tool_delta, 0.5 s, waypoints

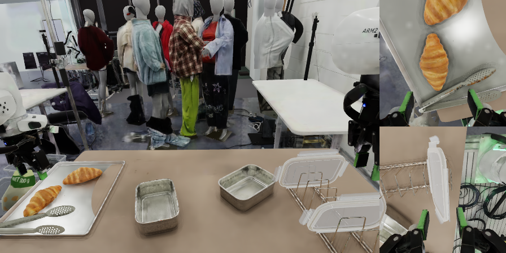R 375 309 415, 1 100 -7, 1 -7 -100, 40. L -538 434 617, 0 100 -1, 95 0 -32, 80. Camera 554, -2 41 91, 100 5 0

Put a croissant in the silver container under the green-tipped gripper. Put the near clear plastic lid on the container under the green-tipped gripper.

R498518539537499500499 L507487576500500493500
